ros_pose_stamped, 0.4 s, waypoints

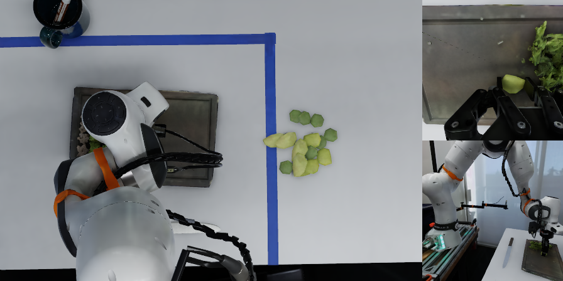R 564 110 25, -1 0 -100, 20 98 0, 43. Camera 450 -32 1117, 7 -1 -100, -15 -99 0
pose: {position: {x: 0.5641, y: 0.1102, z: 0.0251}, orientation: {x: -0.101, y: -0.995, z: 0.001, w: 0.003}}
gripper: {position: 0.0426}

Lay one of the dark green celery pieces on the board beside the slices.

pose: {position: {x: 0.5620, y: 0.1037, z: 0.0447}, orientation: {x: -0.133, y: -0.991, z: 0.000, w: 0.001}}
gripper: {position: 0.0430}
